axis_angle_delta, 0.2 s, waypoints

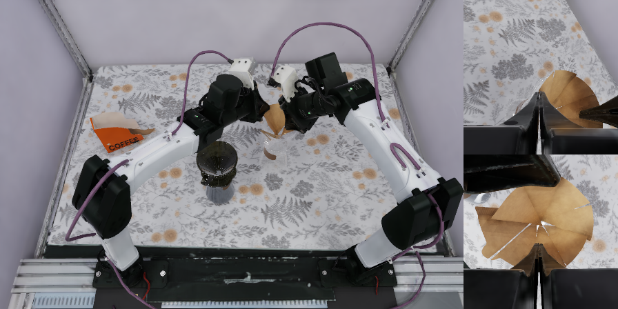R 331 -120 240, 37 53 -77, 81 -59 -1, 0. L 386 -63 248, 68 -65 -34, -50 -75 43, 0. Camera -160 11 953, 49 2 -87, 0 -100 -2

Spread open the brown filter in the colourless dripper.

right position: 0.6 -0.2 -0.1; rotation: 0.25 -0.19 -0.95 2.7
left position: -0.4 -0.1 0.3; rotation: -0.29 -0.69 -0.67 1.2
